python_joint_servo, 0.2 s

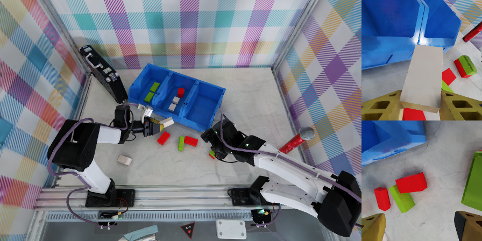R joints 43 61 36 -29 0 84, 206 -116 105, 43 39 -82, -53 -62 -58, 68. L joints -11 99 32 30 59 -4, 310 101 83, 25 -92 -32, -73 -39 56, 33. Camera -109 -2 852, 50 1 -87, -1 -100 -1
right.servo_j([0.744, 1.060, 0.620, -0.505, 0.007, 1.474])
right.gripper.move(0.068)
left.servo_j([-0.190, 1.726, 0.564, 0.529, 1.022, -0.067])
left.gripper.move(0.033)

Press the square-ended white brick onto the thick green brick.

right.servo_j([0.807, 0.965, 0.495, -0.138, 0.046, 1.507])
right.gripper.move(0.070)
left.servo_j([-0.217, 1.670, 0.489, 0.767, 1.068, -0.464])
left.gripper.move(0.000)
